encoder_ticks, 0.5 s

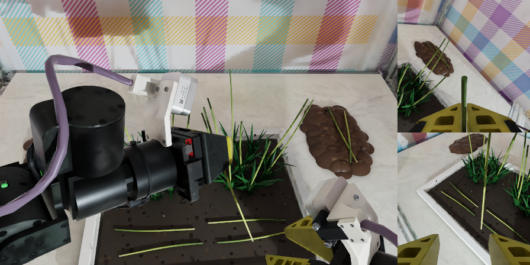R joints 74 31 39 -38 19 16, 118 -101 229, 55 69 -47, 76 -65 -7, 39. L joints -54 69 49 8 3 -31, 235 -36 278, 52 -82 -23, -65 -55 52, 3. Camera -30 -1 585, 68 -1 -73, -1 -100 0
2894,2398,2495,1612,2270,2228,39,1430,2835,2604,2134,2086,1701,3

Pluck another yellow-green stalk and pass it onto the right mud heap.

2899,2386,2497,1646,2340,2257,40,1413,2837,2602,2133,2135,1668,0
